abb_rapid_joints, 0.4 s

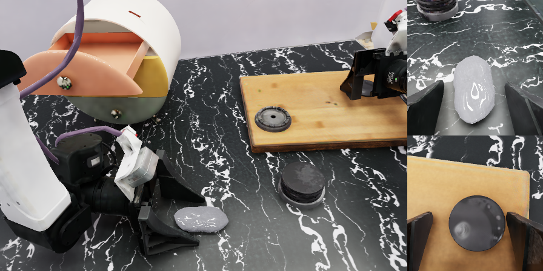R joints -18 118 50 47 -20 -6, 494 -399 43, 94 7 -33, 7 -100 -1, 89. L joints -27 123 28 76 73 18, 210 20 18, -18 -98 -9, -98 18 2, 74. Camera -49 4 433, 73 -3 -68, -10 -99 -6
T_ROB_R: MoveAbsJ [-17.7,117.9,50.3,46.6,-20.2,-5.8], vmax, fine, tool0;
T_ROB_R: g_MoveTo 88.5;
T_ROB_L: MoveAbsJ [-26.9,123.5,27.6,75.8,73.1,17.8], vmax, fine, tool0;
T_ROB_L: g_MoveTo 74.4;

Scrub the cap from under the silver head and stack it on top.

T_ROB_R: MoveAbsJ [-17.7,118.6,49.8,47.9,-17.7,-5.0], vmax, fine, tool0;
T_ROB_R: g_MoveTo 88.8;
T_ROB_L: MoveAbsJ [-26.9,123.4,27.6,75.8,73.1,17.8], vmax, fine, tool0;
T_ROB_L: g_MoveTo 73.8;
